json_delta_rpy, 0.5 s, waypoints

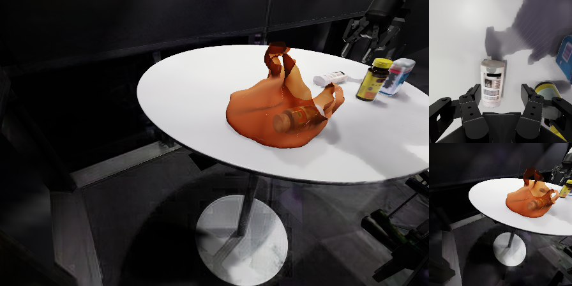R 610 -206 86, -2 40 -92, -100 -5 -1, 56. Camera 264 528 261, 66 -42 -62, -52 -85 3

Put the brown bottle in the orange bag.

{"arm": {"position": {"x": -83.7, "y": 27.7, "z": 93.6}, "rotation": {"roll": 9.4, "pitch": 0.9, "yaw": 26.0}, "grip": 0.65}}
